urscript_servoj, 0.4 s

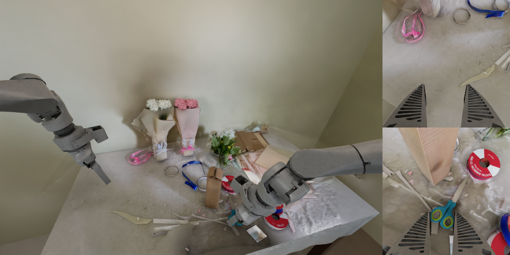R joints 42 -65 -127 -132 113 -32 -44, 382 -148 34, 24 15 -96, 53 -85 0, 53. L joints -67 74 128 -101 -52 59 -42, 501 400 164, 12 -12 -99, -69 -72 0, 94. Base. Camera 47 26 667, 85 0 -52, -1 -100 -1
servoj([0.7307, -1.1356, -2.2105, -2.3110, 1.9714, -0.5570, -0.7684]) # right
rq_move(142) # right
servoj([-1.1693, 1.2939, 2.2369, -1.7563, -0.9151, 1.0373, -0.7318]) # left
rq_move(56) # left
set_base([0.000, 0.000, 0.0000])

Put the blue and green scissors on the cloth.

servoj([0.7407, -1.1412, -2.2072, -2.3172, 1.9774, -0.5628, -0.7723]) # right
rq_move(154) # right
rq_move(52) # left
set_base([0.000, 0.000, -0.0003])
